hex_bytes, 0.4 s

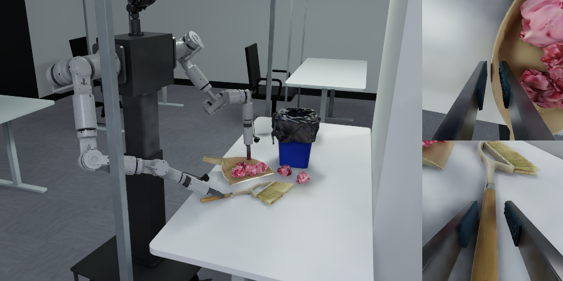R 34 824 1584, 83 50 24, 39 -21 -90, 33. L 190 790 1930, 6 100 -1, -7 0 -100, 15. Base. Camera 846, 0 34 94, 100 0 0

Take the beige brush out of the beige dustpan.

86480E7C78008008008057FB7DD7A581E7F2800D5E800800800
